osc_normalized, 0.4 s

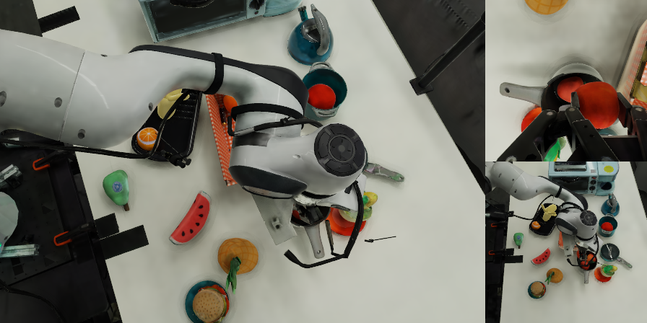R 664 -252 151, -3 6 -100, -4 100 6, 44. Camera 499 -375 963, 12 27 -95, 92 -39 0

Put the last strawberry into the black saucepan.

[0.003, -0.019, -0.157, -0.004, -0.008, -0.042, 0.90]
